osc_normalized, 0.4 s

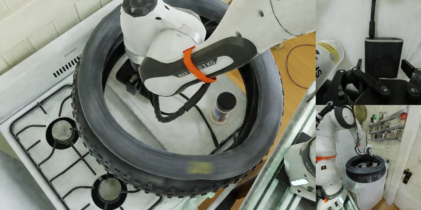R 521 88 100, 0 -1 -100, -4 100 -1, 86. Camera 250 415 962, 21 -30 -93, -81 -58 0

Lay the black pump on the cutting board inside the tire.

[0.001, 0.000, 0.459, 0.000, 0.000, 0.000, -1.00]
